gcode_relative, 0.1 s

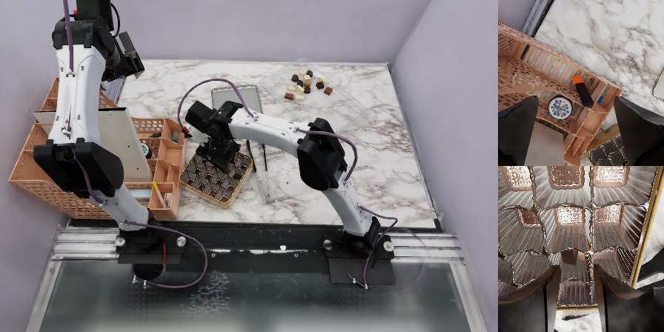R 239 97 64, 11 22 -97, 89 -46 0, 35. L 373 377 293, 55 33 -77, 52 -86 0, 86. Camera -189 15 839, 48 1 -88, 2 -100 0

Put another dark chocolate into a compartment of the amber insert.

T1 G91 G1 X6.2 Y-3.5 Z6.4 A1.1 B-1.0 C-0.5 S34.7
T2 G91 G1 X0.0 Y0.0 Z0.0 A0.0 B0.0 C0.0 S85.8
